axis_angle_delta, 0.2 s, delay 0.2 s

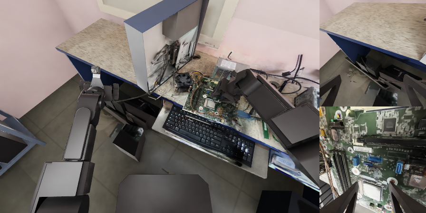R 601 -248 32, 15 36 -92, -35 -85 -39, 50. L 614 276 106, 86 10 -51, 2 -99 -16, 100. Base. Camera 217 25 603, 50 0 -87, 0 -100 0

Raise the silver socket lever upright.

right position: 0.0 0.4 0.0; rotation: 0.86 0.02 0.51 0.3; gripper: 5.0
left gripper: 9.9
